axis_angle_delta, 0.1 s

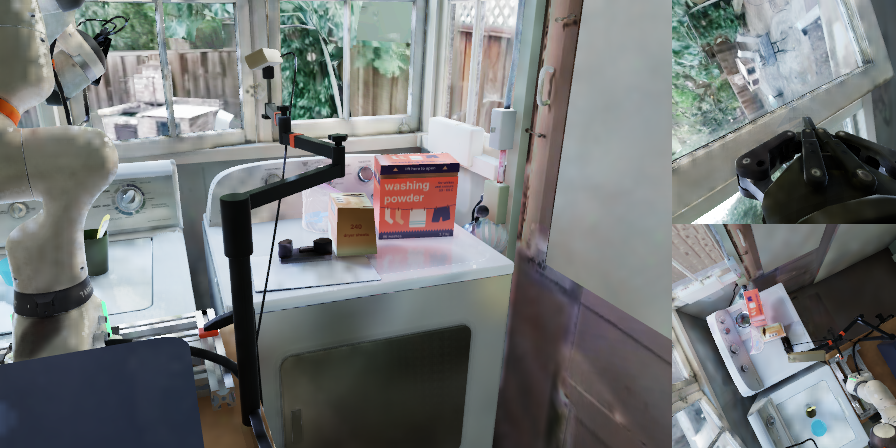R 812 13 437, 91 0 -42, -39 35 -85, 0. Camera -921 -194 565, 89 -30 -34, -32 -95 0

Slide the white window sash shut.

position: 2.7 0.0 -0.2; rotation: 0.44 -0.90 -0.04 1.3; gripper: 0.0
